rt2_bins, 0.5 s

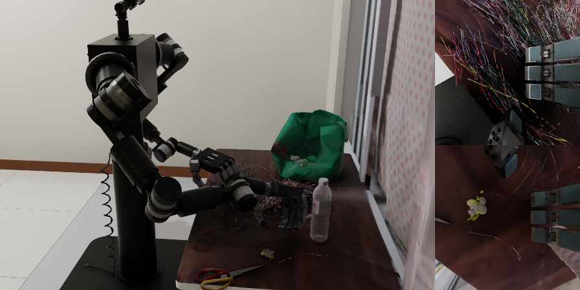R 504 -233 55, -9 -43 -90, -97 -16 17, 55, tips -111 -59 135, -117 -121 135, -93 -142 135, -69 -160 128. L 259 94 18, 0 12 -99, 100 6 0, 37, tips -112 66 131, -106 110 132, -82 128 130, -57 145 123. Camera 463 -1776 913, -9 93 -34, 99 10 0

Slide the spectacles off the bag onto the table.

0 128 128 128 128 128 128 134 128 128 128 128 128 128 128 128 128 128 128 128 131 134 171 130 127 130 140 128 125 130 119 139 131 119 140 131 120 139 131
